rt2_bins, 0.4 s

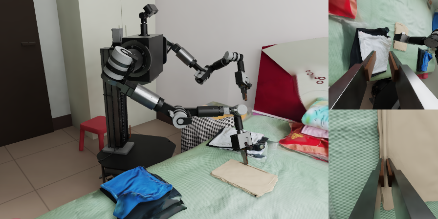R 734 -264 24, 26 -34 -90, -55 -82 15, 5. L 715 80 292, 17 -59 -79, -43 -76 48, 22. Base. Camera 594 -1600 798, -22 91 -34, 97 24 0

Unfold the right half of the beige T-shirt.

0 126 127 148 148 115 129 255 128 128 128 128 128 128 180 128 128 128
